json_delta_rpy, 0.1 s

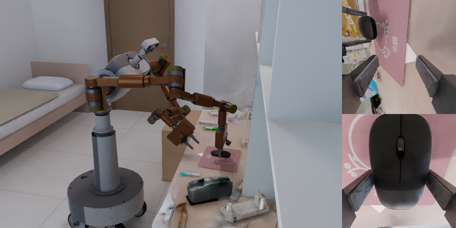R 839 -86 59, 1 0 -100, 8 -100 0, 58. L 678 -62 69, 77 7 -64, -64 -6 -77, 44. Base. Camera 1155 -1646 861, -34 87 -34, 93 37 0

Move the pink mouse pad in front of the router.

{"right": {"position": {"x": -0.2, "y": 1.6, "z": -0.6}, "grip": 0.62}, "left": {"grip": 0.53}}
